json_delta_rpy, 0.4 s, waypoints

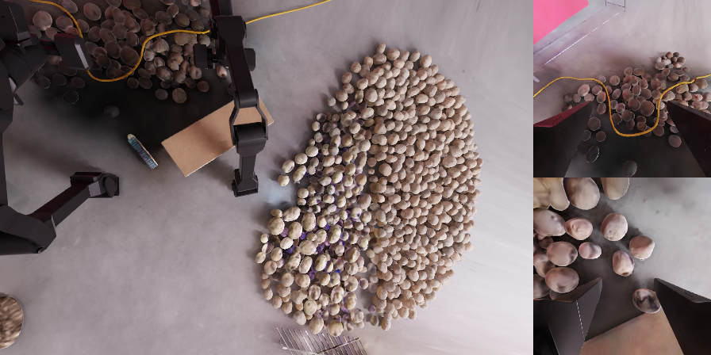R 414 -154 83, 10 1 -100, 5 -100 0, 61. L 353 225 279, 75 -1 -66, -1 -100 0, 86. Camera 70 -123 861, -4 -23 -97, 1 -97 23

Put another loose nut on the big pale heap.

{"right": {"position": {"x": 10.8, "y": 5.3, "z": -64.1}, "rotation": {"roll": 0.1, "pitch": 0.0, "yaw": -0.1}}, "left": {"rotation": {"roll": 0.0, "pitch": -0.1, "yaw": 0.0}}}
